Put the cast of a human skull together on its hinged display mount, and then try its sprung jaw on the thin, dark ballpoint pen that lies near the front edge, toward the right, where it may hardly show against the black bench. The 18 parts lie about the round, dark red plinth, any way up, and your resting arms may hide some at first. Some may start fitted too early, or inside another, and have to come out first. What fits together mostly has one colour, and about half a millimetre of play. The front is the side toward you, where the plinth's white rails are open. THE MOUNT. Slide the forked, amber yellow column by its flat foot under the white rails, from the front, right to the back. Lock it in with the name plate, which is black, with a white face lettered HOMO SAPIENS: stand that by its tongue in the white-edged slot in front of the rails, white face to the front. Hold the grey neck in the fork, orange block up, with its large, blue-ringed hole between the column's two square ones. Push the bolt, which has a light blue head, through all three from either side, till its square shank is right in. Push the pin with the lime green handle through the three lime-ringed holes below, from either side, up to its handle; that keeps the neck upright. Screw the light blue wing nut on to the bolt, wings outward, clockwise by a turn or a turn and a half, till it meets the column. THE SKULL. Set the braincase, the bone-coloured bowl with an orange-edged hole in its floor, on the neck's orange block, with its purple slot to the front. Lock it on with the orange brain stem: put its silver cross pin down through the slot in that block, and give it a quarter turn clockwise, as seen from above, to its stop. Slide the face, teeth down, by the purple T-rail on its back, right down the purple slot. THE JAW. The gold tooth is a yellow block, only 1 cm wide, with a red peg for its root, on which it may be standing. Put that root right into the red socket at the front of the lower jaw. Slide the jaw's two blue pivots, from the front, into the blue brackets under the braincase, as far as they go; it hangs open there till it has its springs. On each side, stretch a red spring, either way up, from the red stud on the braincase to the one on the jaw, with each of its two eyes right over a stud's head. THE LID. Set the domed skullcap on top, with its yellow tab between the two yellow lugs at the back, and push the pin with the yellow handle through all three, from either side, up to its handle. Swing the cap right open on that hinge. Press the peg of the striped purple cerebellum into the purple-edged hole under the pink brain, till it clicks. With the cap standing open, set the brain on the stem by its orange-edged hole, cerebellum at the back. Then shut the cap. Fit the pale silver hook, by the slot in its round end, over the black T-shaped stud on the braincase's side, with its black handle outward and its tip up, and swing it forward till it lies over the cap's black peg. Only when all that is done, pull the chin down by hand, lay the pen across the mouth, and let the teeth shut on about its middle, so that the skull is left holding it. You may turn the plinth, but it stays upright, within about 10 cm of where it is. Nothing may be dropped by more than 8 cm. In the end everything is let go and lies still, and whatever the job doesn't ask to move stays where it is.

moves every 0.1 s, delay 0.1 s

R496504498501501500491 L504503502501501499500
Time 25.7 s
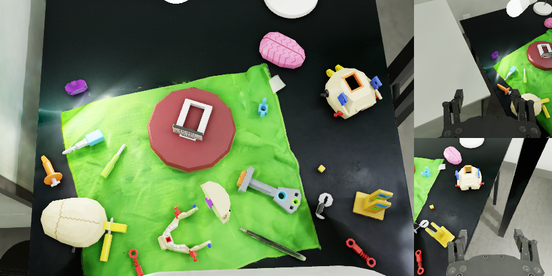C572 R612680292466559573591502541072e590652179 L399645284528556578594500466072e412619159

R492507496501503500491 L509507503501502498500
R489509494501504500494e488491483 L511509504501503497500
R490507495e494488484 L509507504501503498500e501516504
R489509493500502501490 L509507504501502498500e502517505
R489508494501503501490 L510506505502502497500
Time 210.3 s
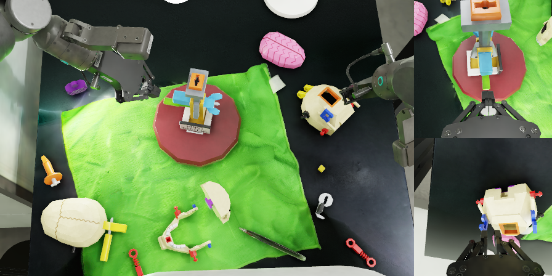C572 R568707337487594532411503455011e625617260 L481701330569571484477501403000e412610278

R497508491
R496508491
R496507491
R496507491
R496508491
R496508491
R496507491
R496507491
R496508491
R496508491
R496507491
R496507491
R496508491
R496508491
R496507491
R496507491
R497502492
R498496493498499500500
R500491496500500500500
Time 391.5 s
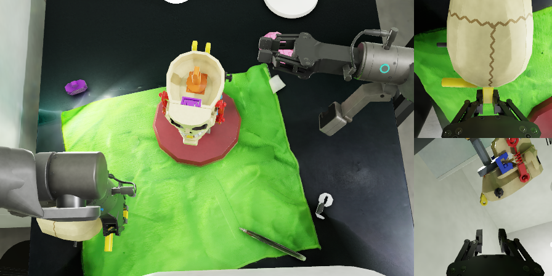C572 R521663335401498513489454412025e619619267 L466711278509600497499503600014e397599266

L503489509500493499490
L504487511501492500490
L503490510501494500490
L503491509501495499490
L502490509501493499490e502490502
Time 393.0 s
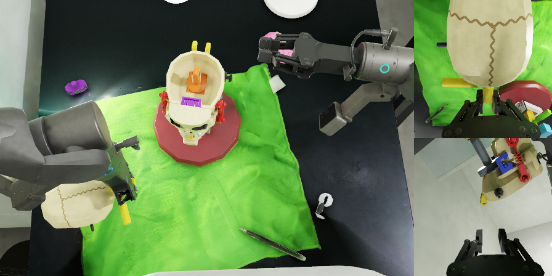C572 R521663335401498513489454412025e619619267 L471696289512599500467504594014e398592266

L502489510501495500490e506481503
L500488510501494501490
L501487511501493500490
L502490509501495499490
L502490510501495499490e505486501
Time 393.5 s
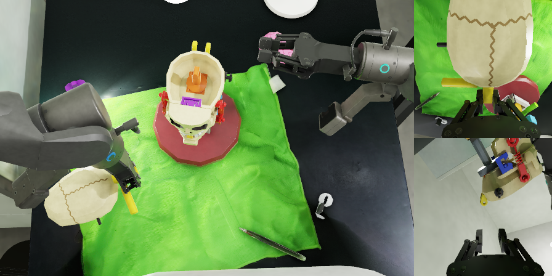C572 R521663335401498513489454412025e619619267 L472691292513599502457504590014e399587266

L502488510501493500490e507483501
L501486512502493501490
L501490509501496500490
L502490509501496499490
L503488509500494499490
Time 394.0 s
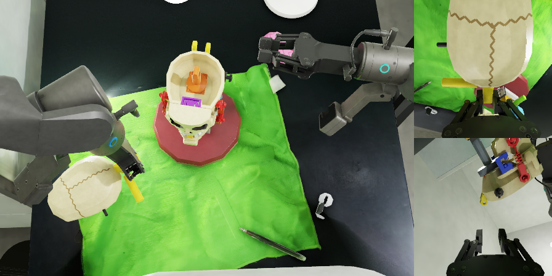C572 R521663335401498513489454412025e619619267 L473686296514599504448504585014e401582266

L503486511501493499490e505487500
L502489510501495500490e506487500
L501490509501495500490
L502488509500494500490
L502486510500494499490
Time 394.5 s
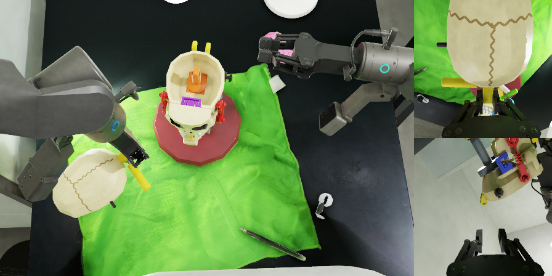C572 R521663335401498513489454412025e619619267 L475681299515599505439505579014e402578266

L501489509501496499490
L501489508501496500490
L503488509500494499490
L503486511501494499490
L502489509501495500490
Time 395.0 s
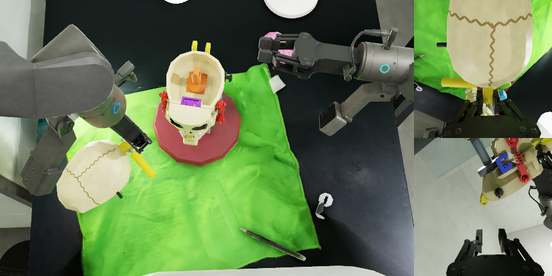C572 R521663335401498513489454412025e619619267 L476676302516599505432507573014e403575266

R500499500 L503489509500495500490
R499497500 L503488510500495499490
R499496500 L502487511500494499490
R499495500 L502490508500495500490
R499495501 L502491509500496500490
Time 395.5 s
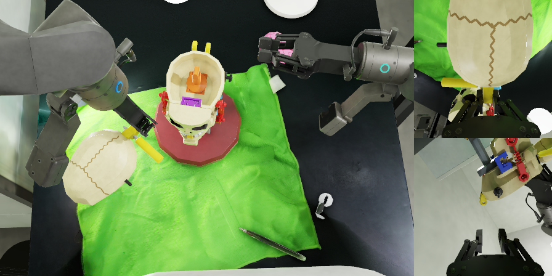C572 R521662335401498513489454412025e619618267 L478670306517598506425508566014e406571265

R499495501 L503490510500495499490
R499494500 L503488511500494499490
R499495500 L503491509500496500490
R499495500 L503492510500496500490
R499495500e503502496 L504491510499495500490
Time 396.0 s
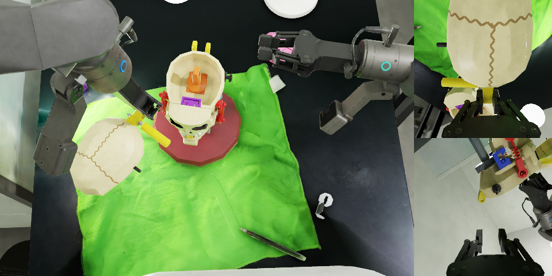C572 R521661335401498513489454412025e620618267 L479666310517598507420510559014e409568266

R499495501e503502496 L504489512499494500490
R500496500 L503492510500496500490
R500496500 L504493510500496501490
R499496500 L506493510499495501490
R499495500501501500500 L506492513499495501490e509500507
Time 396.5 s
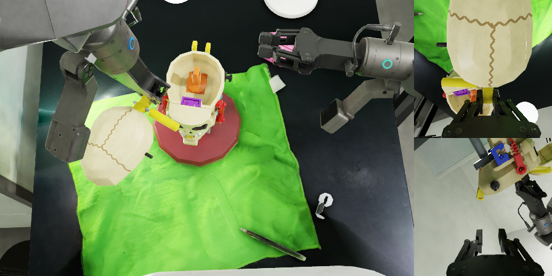C572 R521659335401498513489454412025e620618266 L482663315517598506415511551014e413565268

R499496500 L504494510499496500490e504503506
R499497500 L507495509499496500490
R499497500 L508496511499496501490
R499498500 L508495514499496501490
L505496510500496500490
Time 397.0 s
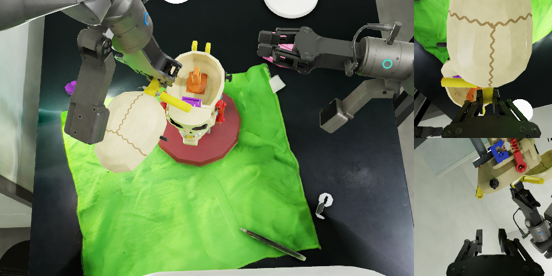C572 R520658335401498514488454412025e621618265 L485660320515599505411511544014e418564271

L505498509500496501490
L507498511499496501490e510504509
L508497513499496501490e511505510
L508498509
L508498509500497501490
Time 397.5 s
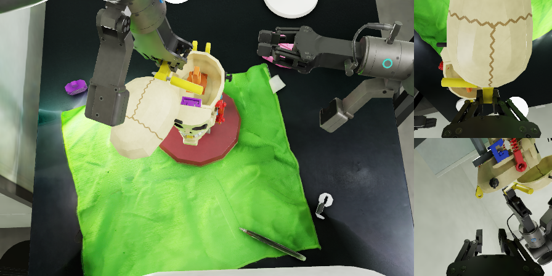C572 R520658335401498514488454412025e621618265 L488659325514599505408511537014e424564274

L508498511499496501490
L508499513500496502490
L505500510500497502490
L506500509500497501490e507508507
L507499511499496501490e507509508
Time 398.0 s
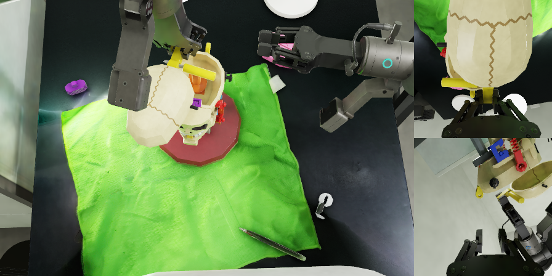C572 R520658335401498514488454412025e621618265 L492659329511599505406509532014e430564276

L511499510499496500490
L509499509
L507499509500497500490
L506500508500497501490
L505500508500497501490
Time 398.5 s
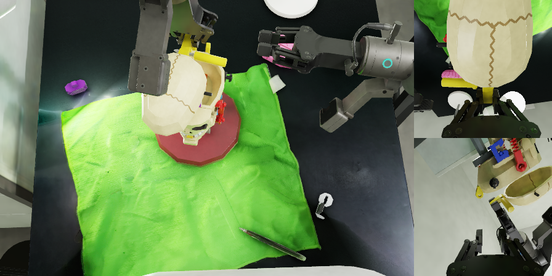C572 R520658335401498514488454412025e621618265 L496659335510599505404508525014e435567280

L504500507e504507505
L503500507500498501490e502508505
L506500505
L506499503500499499490
L504499503500498500490
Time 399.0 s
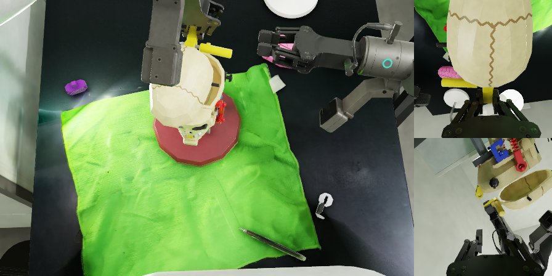C572 R520658335401498514488454412025e621618265 L497659338508600506403506522014e438569282

L504499504
L504499504
L502500503500499500490
L502500503e500506503
L502500503500499500490e500507503
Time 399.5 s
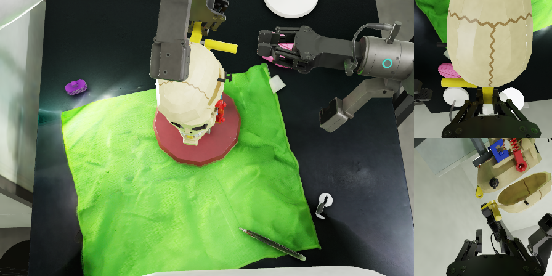C572 R520658335401498514488454412025e621618265 L498659339507600506402506519014e440570282

L504499503500498499490
L504499503
L504499503
L504499503500499501490
L503499503
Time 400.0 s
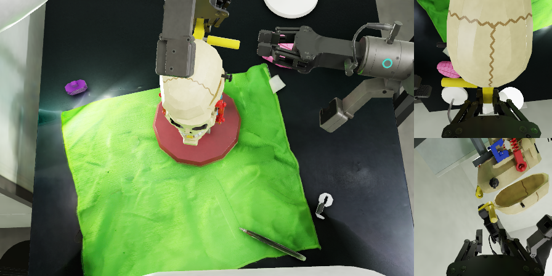C572 R520658335401498514488454412025e621618265 L500659341507600506402506517014e441572283

L503500503
L502500503500499500490
hold
hold
hold
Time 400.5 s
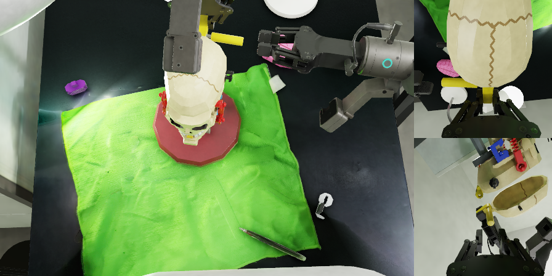C572 R520658335401498514488454412025e621618265 L501659342507600506401505516014e443572284

hold
R496500500
R492500500500502499500
R492499499
R493499499
R494501500500502499500
R492500500
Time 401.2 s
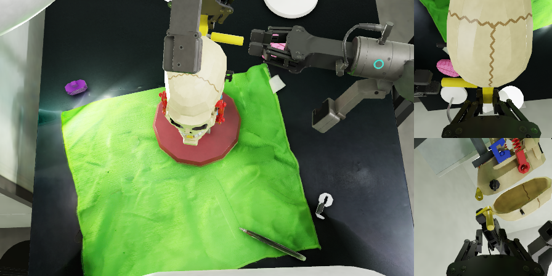C572 R517658335401499516486454412025e620618266 L501659342506600506401505516014e443572284

R495500499
R496501500
R495501500500501500500
R495501500
R495501499
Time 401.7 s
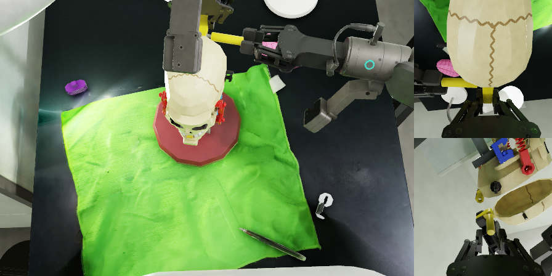C572 R514658336402500518484455412025e620618266 L501659342506600506401505516014e443572284

R497501499
R497501499
R497501500
R496501500
R496501500
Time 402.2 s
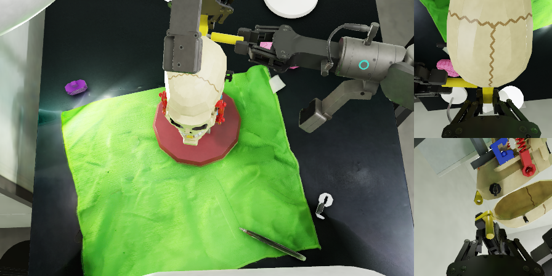C572 R512658336402500518484455412025e619618267 L501659342506600506401505516014e443572284

R496501500
R497501500
R496501500
R496501501
R496501501
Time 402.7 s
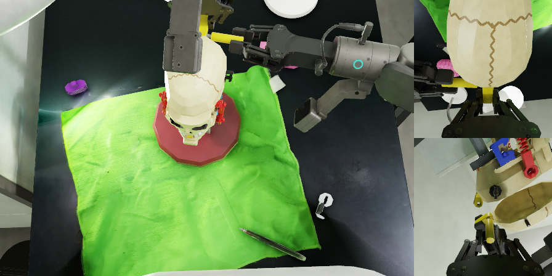C572 R510658336402500518484455412025e618618268 L501659342506600506401505516014e443572284

R497501501
R499501501499501499489
R500501501499501499489
R501500500500500500492
R502501500
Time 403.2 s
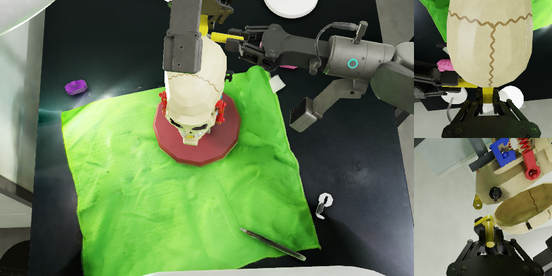C572 R508658336402500519483455412016e618618269 L501659342506600506401505516014e443572284

R502501500
R501502500
R501501500
R501501500500500500485
R501501500500500500485
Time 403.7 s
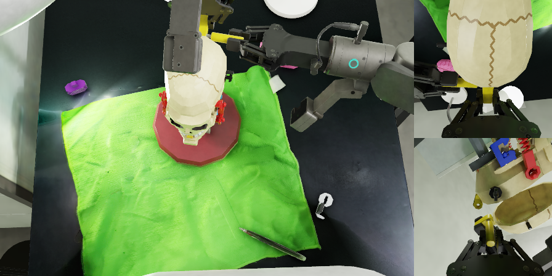C572 R509658336402500519483455412014e618618268 L501659342506600506401505516014e443572284

R500500500500500500489
R500500500500500500489
R500500500500500500489
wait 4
R503500500
R506500499
R507500499
R507501499
R507501499
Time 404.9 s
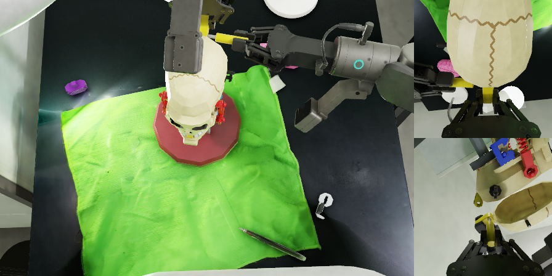C572 R511658336402500518483455412012e619618267 L501659342507600506401506516014e443572284

R508501499
R507501499
R507501499
R509501499
R511501498
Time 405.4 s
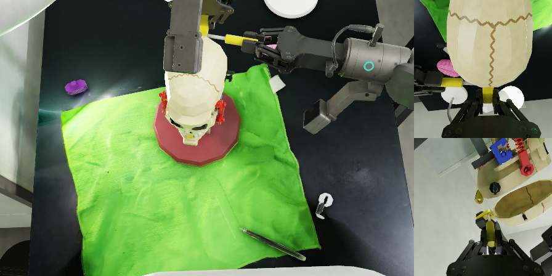C572 R514658335402500519483455412012e620618266 L501659342507600506401505516014e443572284

R508501499
R506504499
R504507500
R505508500
R502507500 L499502500
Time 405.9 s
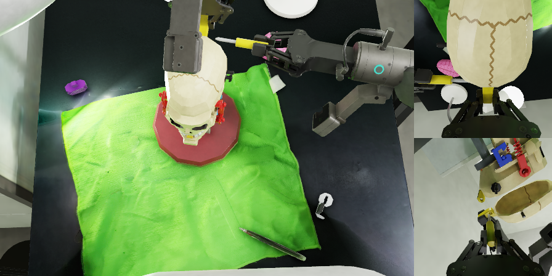C572 R518660335402500519483455412012e621618265 L501659342507600506401505516014e443572284

R499507500500499500490 L499503500
R498507500 L501504499500500501490
R499506500 L502504499
R499504500 L502504498
R498504500500499499490 L500503499
